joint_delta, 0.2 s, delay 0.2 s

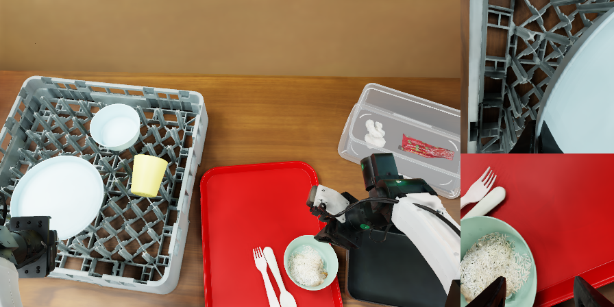R joints 3 96 59 -50 -30 -64, 282 -145 91, -1 52 -85, 92 -33 -21, 47. L joints 42 74 64 -64 9 -54, 220 399 189, 32 5 -95, 94 7 32, 3. Camera 65 38 891, 45 3 -89, 2 -100 -2

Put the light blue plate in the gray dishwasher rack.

R500489499499493509498 L547549375653531580497
